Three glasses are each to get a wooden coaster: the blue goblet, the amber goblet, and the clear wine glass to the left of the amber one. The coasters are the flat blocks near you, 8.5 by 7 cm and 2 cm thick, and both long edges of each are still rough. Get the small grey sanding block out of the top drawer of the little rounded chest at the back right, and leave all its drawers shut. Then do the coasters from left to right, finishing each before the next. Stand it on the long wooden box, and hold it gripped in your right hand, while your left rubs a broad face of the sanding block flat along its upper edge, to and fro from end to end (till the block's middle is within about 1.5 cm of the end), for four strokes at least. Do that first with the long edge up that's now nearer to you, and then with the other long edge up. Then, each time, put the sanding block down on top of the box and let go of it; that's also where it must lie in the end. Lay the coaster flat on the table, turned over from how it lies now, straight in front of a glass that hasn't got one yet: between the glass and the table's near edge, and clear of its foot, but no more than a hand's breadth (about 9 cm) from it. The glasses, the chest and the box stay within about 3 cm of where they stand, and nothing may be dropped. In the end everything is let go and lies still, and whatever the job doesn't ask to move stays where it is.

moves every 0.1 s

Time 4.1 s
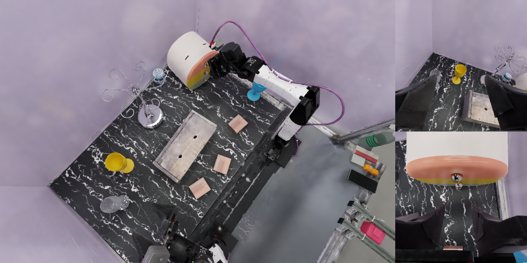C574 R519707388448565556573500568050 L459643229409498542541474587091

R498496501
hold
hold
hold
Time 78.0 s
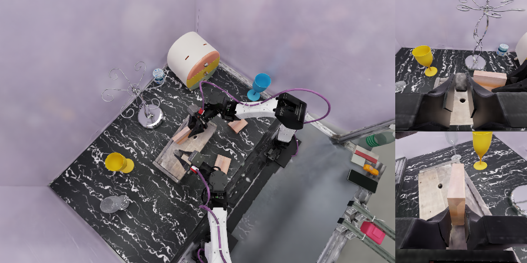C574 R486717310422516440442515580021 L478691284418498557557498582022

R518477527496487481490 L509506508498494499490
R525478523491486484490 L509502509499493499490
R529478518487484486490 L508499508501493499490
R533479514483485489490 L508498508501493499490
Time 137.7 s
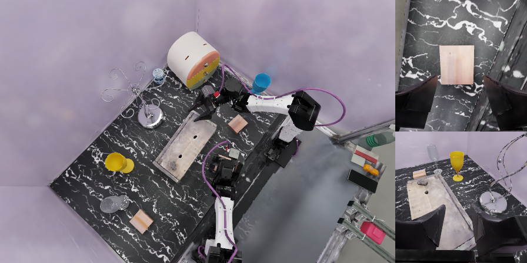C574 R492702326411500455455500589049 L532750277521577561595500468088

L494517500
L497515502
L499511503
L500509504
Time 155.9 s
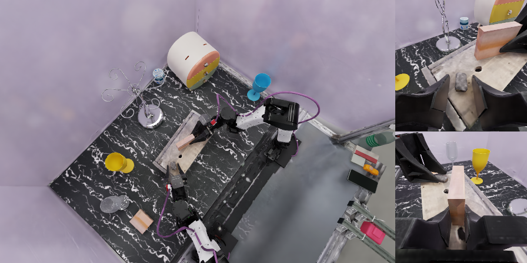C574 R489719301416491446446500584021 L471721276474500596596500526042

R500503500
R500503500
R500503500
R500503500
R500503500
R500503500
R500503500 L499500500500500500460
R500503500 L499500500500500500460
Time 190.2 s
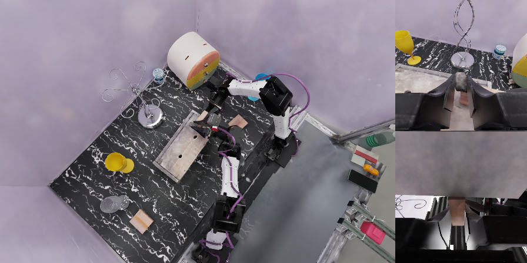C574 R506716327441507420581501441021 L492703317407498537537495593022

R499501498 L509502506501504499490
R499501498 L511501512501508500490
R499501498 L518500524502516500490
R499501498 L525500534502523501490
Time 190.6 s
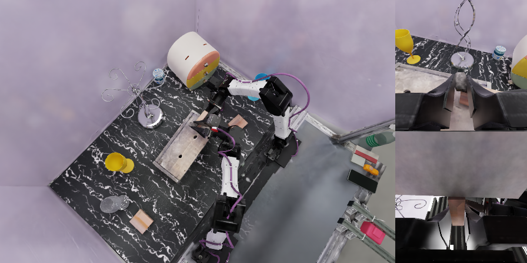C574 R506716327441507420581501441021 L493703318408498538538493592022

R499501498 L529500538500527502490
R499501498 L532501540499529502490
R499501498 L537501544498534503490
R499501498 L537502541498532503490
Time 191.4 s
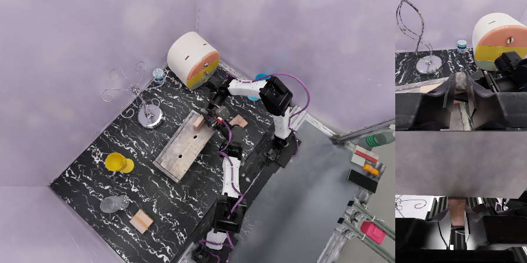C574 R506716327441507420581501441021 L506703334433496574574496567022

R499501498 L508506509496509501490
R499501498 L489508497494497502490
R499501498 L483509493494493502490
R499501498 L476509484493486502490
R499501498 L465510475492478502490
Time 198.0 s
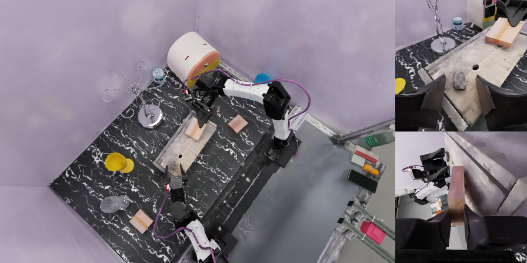C574 R501719318446533422522594525021 L472722276482500598598500518060

R490458485500500508490 L499500500500500500534
R489458483500500509490 L498491500500499500529
R489458482499500509490 L498482500501499501520
R490459483499500509490 L498467502499502501500
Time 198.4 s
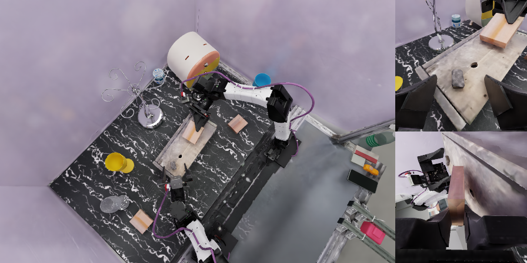C574 R498717313446540426527592530021 L473722275483502599599499517090

R490460483498501508490 L497451504499504503500
R490460482498501508490 L497450507496511504500
R490460481498502509490 L498463507491516505500
R490460481497502510490 L500485506485521504500
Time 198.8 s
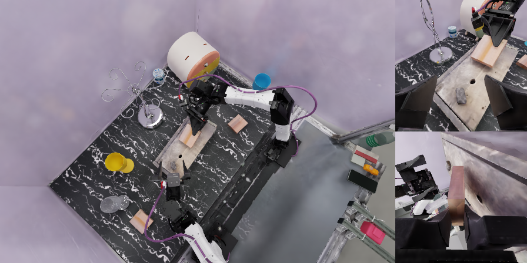C574 R494716308444545430532589532021 L472706278492501600600503508090

R491460481497502510490 L503495506482524504500
R490460481496503511490 L506499506482526504500
R490460481496503511490 L507499505482527504500
R491460481495503512490 L508497504483527504500
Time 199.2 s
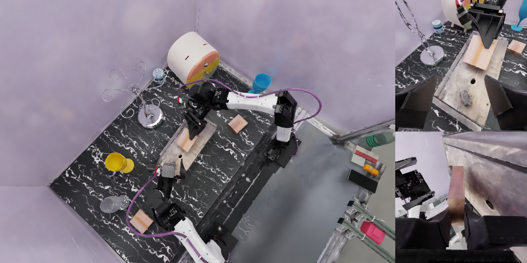C574 R492715303442548435535588533021 L471703281512514598599506487090

R490458481495502512490 L509496502483528504500
R492459485495501513490 L510496500483528504500
R494459488495500513490 L511497498483528503500
R498462492495498513490 L513498495483528502500
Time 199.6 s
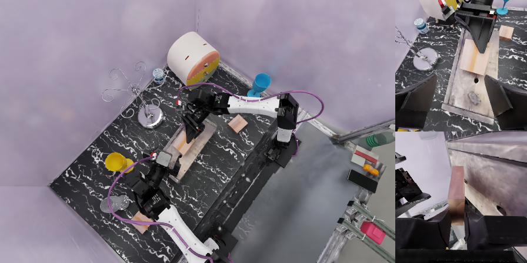C574 R488714299437549439538587531021 L469699287535531588591509460090

R501462494494496513490 L516499493483528501500
R503463494494495513490 L522502492484525500500
R504463494494494513490 L525502491486522499500
R504464494495494513490 L529502491489519498500
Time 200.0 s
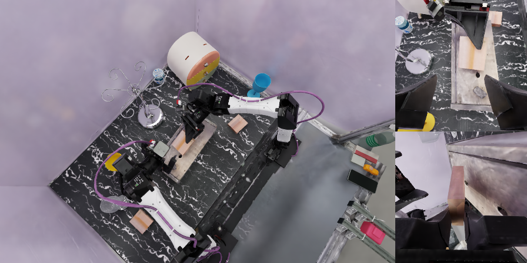C574 R487713299436549441539587530021 L469699289551543575581506442090

R504463493495493513490 L526500489492514497500
R504465493495493513490 L521500490494509498500
R504471494495493511490 L517500492495506498500
R504481495495493508490 L515500497497505499500
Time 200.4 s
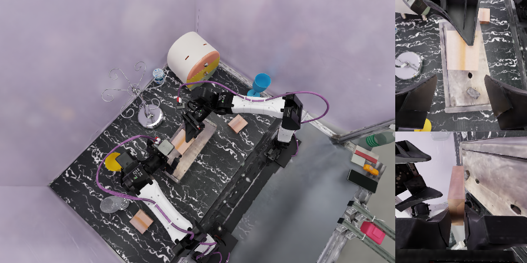C574 R487705298433542439530590531021 L473700289557546568576501435090

R504492495496494504490 L513499500498504500500
R504498495496495501490 L509499499498503500500
R503501497497497499490 L506498498
R502503499 L504498497
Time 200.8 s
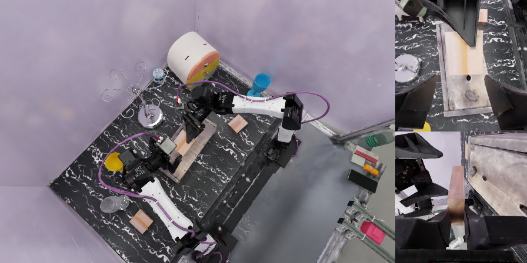C574 R488703297435538435525592529021 L475700289559546567575501433090

R500504501 L504498496
R499505502 L504497496
R499505501 L504497496
R499505501 L504497497
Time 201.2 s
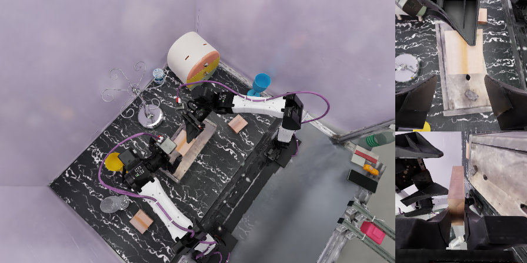C574 R489703297435538434525593528021 L475700289559546566574500433090

R499505500 L503498498
R499505501 L503500498
R499505501
R499505501
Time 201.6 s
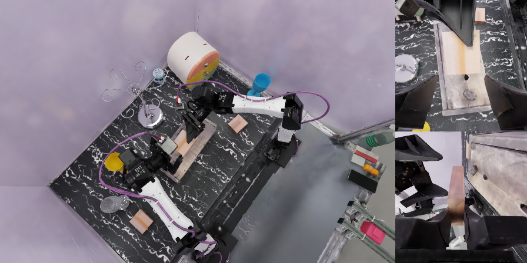C574 R489703297435538434525593528021 L476700288560547565574500432090

R499505501
R499504501
R499502500
hold
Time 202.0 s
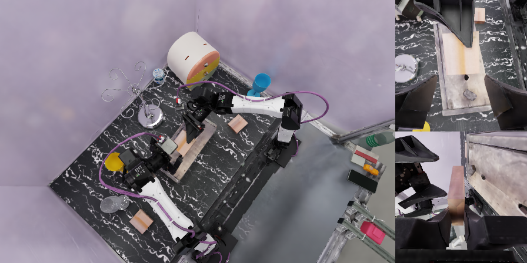C574 R489704297436538434527592528021 L476700288560547565574500432090

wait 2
L502502502
L503503504
L508506508500498499500
L511505511500497499500
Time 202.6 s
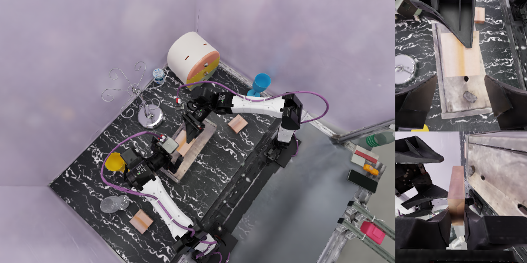C574 R488704297435539434527592528021 L477703289561547564573498432090

L510502510500496499500
L507493510503496501500
L505487509504496502500
L504488507504496502500
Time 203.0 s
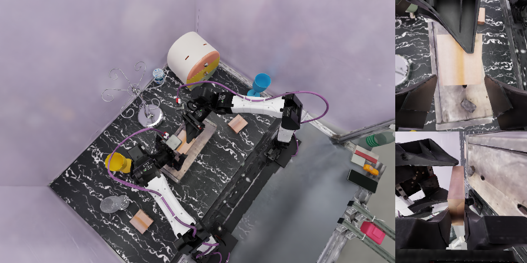C574 R488704297435539435527592528021 L480706292560547564575495434090

L505489507503496502500
L505491506503497501500
L505490505503497501500
L504489505503497501500
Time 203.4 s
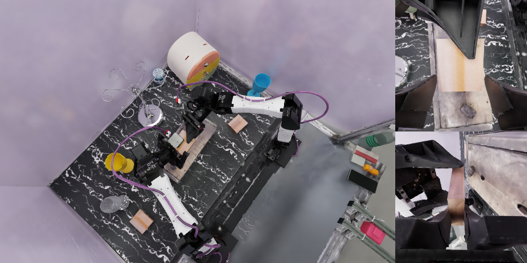C574 R488704297435539435527592528021 L482708294560547565575494435090

L503488503503497502500
L502487502504497502500
L501486501504498502500
L500486500503498502500
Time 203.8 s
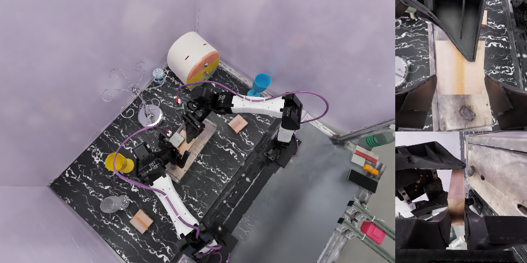C574 R488704297435539435527592528021 L483708295559547566576494436090

L500486500503499502500
L500486500503499502500
L500486500503499502500
L500488501503499502500
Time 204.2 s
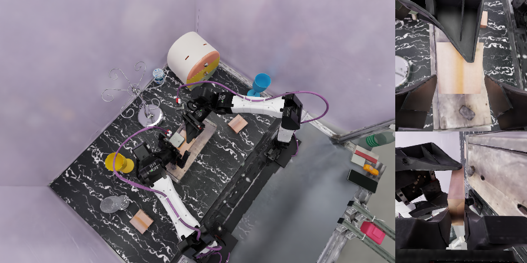C574 R488704297435539435527592528021 L483706294558547567577496436090

L499492501
L499497502
hold
L499501501
L499501501
hold
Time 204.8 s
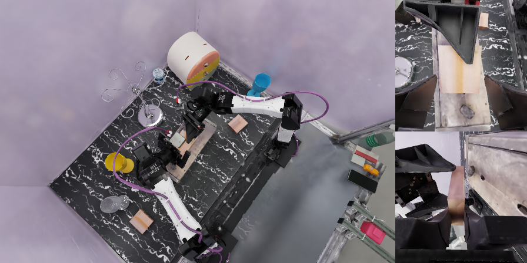C574 R488704297435539435527592528021 L483704295557546568577498437090

L499502501
L500503501
L500503500
L500503500
L500503500
L500503500
L500503500
L500503500
L500503500
L500503500
L500503500
L500503500500500499460
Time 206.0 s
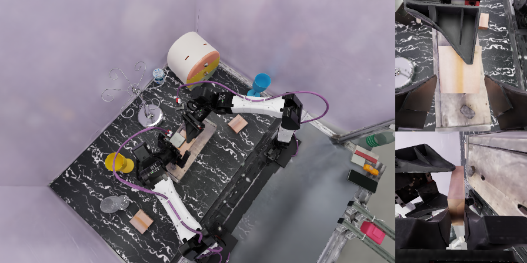C574 R488704297435539435527592528021 L483704295557546568577498437085

L500503500500500499460
L500503500500500499460
L500503500499500499460
L500503500499500499460
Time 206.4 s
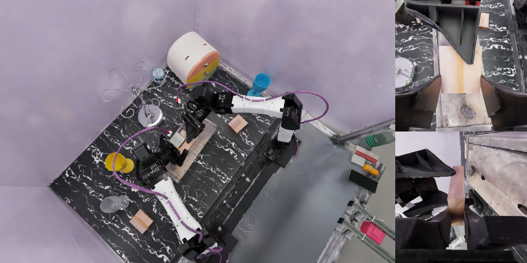C574 R488704297435539434527592528021 L483704295557546568577498437072

L500502500499500499460
R500500500500500501529 L500502500
R500500500500500501529 L500502500
R500500500500500501528 L500502500
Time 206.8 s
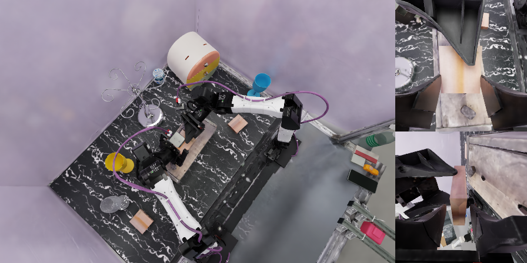C574 R488704297435538435526592528048 L482705295557546568577498437072

hold
L501498499
R501502500 L501497499
R501502500 L501497499
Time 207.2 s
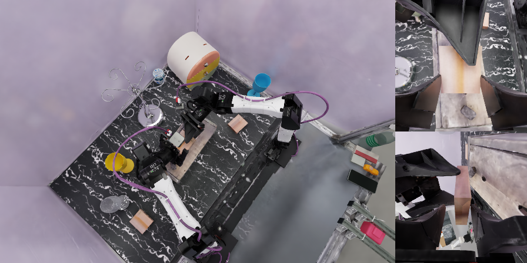C574 R488704297435538435526592528049 L482705295557546568577497437072

R507499505 L501497499
R512497509 L501498499
R521491518 L501498499
R531484524 L501498499
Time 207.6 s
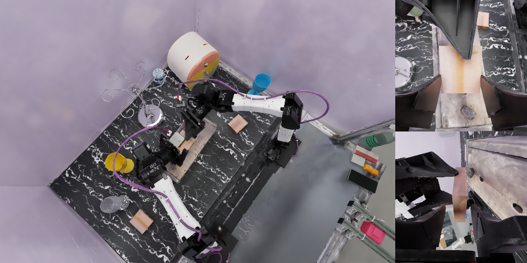C574 R489703301433538436527592527049 L482705295557546568577497437072

R536480523 L501498499
R537472520500497500500 L498498495500498500490
R536467516500496500500 L495498492499496500490
R533465514500496500500 L494498490499495500490
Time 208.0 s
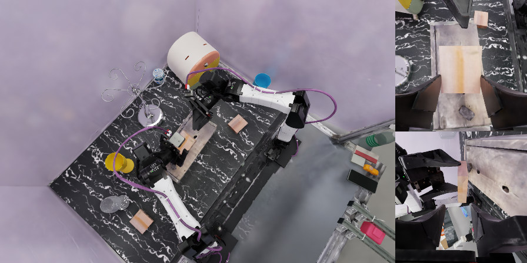C574 R496697311432539438528592527049 L483707294558547567578494437072

R527462513498500502500 L485494481499490501490
R524462512496505503500 L474491471499484503490
R518469506496505503500 L473489473499484504490
R512470505494508504500 L469489472499482505490
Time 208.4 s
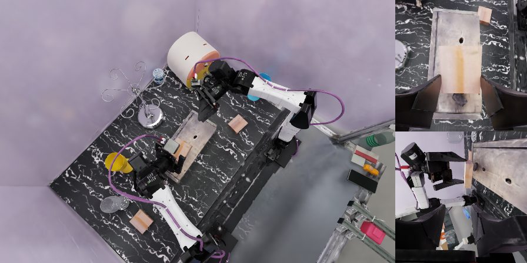C574 R501687316427536443526593525049 L478706286550549572585490448072

R505475506493511504500 L469492472498481505490
R502482507492512503500 L472498473497482504490
R498479512493515505500 L468497470496480504490
R496476515494518506500 L466495469496479505490
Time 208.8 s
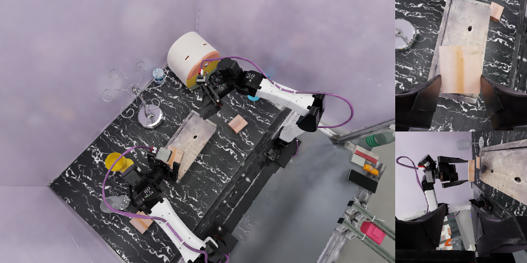C574 R502681318420530448525595516049 L471706278538552577592488463072

R495477515495517506500 L469496473496481505490
R495475516495519506500 L467497469496480505490
R494475518494520506500 L466497468495479505490
R494480518494518505500 L470498471496481504490
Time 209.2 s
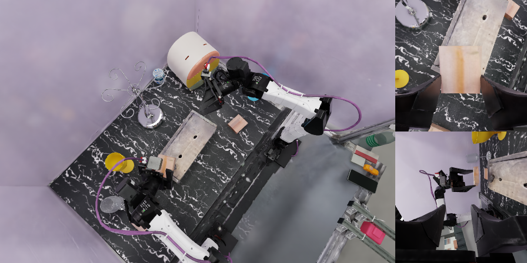C574 R501675321411523460522597508049 L463706268523557579597487481072

R494479519494519505500 L468497468495480504490
R494478520495520506500 L467497467495479504490
R495482518495518505500 L470498470495481504490
R497484515496516504500 L468499467494480504490
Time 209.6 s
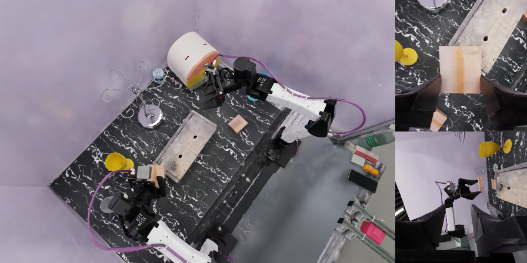C574 R500670325406518472519598501049 L456706260509560579599487498072

R497486513497513504500 L468500465494479504490
R497492511498510502500 L472501469494481504490
R498496508521504506500 L473511474493478503490
R499499506545499509500 L474519482493477504490
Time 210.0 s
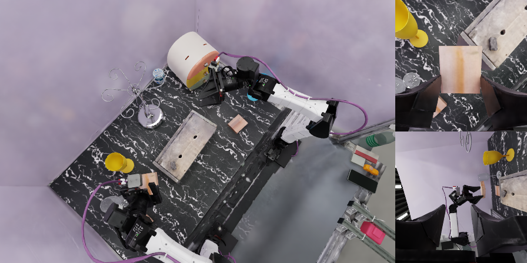C574 R500667328403515480515599503049 L449709251495566575597487519072

R500499504563496512500 L474531491493475504490
R500496503571494514500 L472536498493473505490
R499498502562494511500 L473527503495477507490
R499501501563494510500 L472525507496477509490
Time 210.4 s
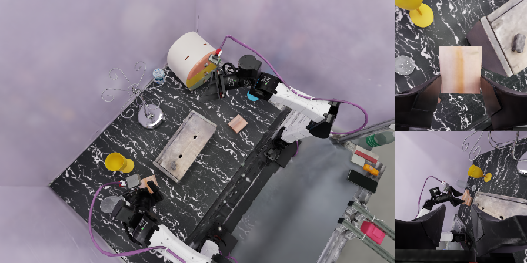C574 R499666328403514482502583556049 L446722249483573566591486539072

R500501502565494510500 L470525509496476510490
R500500502559495509500 L471523507497477510490
R501498502562494510500 L471527508496476509490
R502495503565494511500 L469531508496475508490
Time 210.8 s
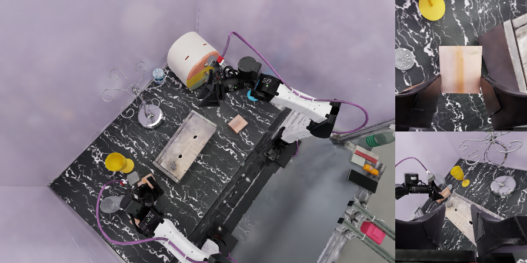C574 R499668328403515482490543590049 L443732251470576558583491555072

R502494503559495511500 L470530508496477507490
R502493503542497508500 L472535507496477507490
R502493504526499505500 L472532507496477508490
R501497504514501502500 L473525506497480508490
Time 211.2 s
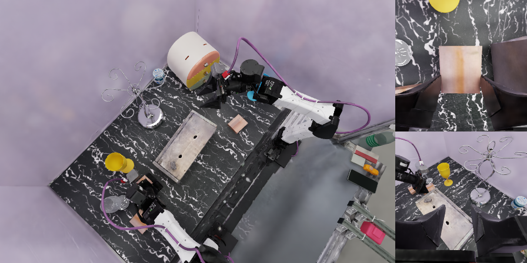C574 R499666328403514482483506598049 L440744253461580546572495569072

R501498503508501501500 L475523506498484508490
R501498501506501500500 L476519504500488508490
R501498501504501500500 L479517504500491508490
R501498500503501500500 L482516504501493507490
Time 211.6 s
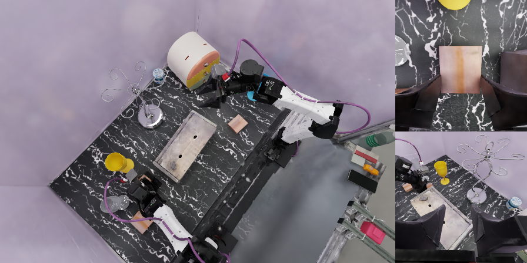C574 R499667329403515484484501599049 L438751253456580541565497576072

R501496499 L484513505501495507490
R501495499 L485510504501496507490
R501495499 L486508504501497506490
R501496499 L486507504501497506490
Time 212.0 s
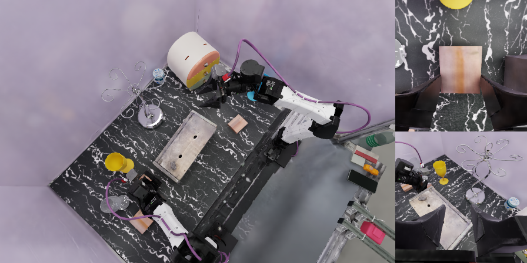C574 R499666329402515484484499599049 L437755254455580541564497577072

L487505503500498506490
L488506503500498506490
L488506502500498506490
L489506502500498506490
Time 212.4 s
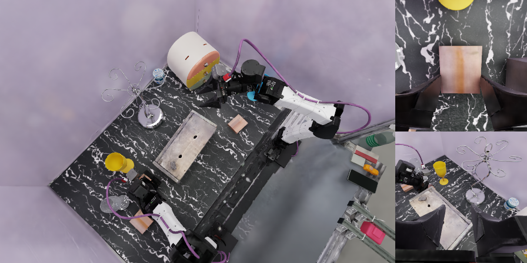C574 R499666329402515484484499599049 L436757255455579541564497577072

L489504502500498505490
L489503501500498505490
L489503501500497505490
L489503501500497505490
L489503501500497505490
L489503501500498505490
